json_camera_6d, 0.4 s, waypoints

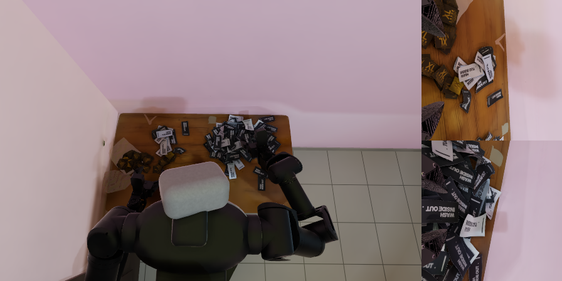R 201 -16 1261, -17 -42 89, 97 -22 8, 55. L -280 129 1167, 11 -60 79, 99 13 -4, 92. Camera 1268, 1 -31 -95
{"right": {"position": [0.201, -0.016, 1.261], "rotation": [-0.159, -0.881, -0.446, 0.972, -0.218, 0.083], "gripper": 0.055}, "left": {"position": [-0.280, 0.129, 1.167], "rotation": [0.079, -0.790, -0.608, 0.990, 0.131, -0.042], "gripper": 0.092}}

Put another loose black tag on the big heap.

{"right": {"position": [0.250, 0.065, 1.231], "rotation": [-0.449, -0.749, -0.487, 0.761, -0.606, 0.231], "gripper": 0.056}, "left": {"position": [-0.280, 0.129, 1.167], "rotation": [0.079, -0.790, -0.608, 0.990, 0.131, -0.042], "gripper": 0.092}}
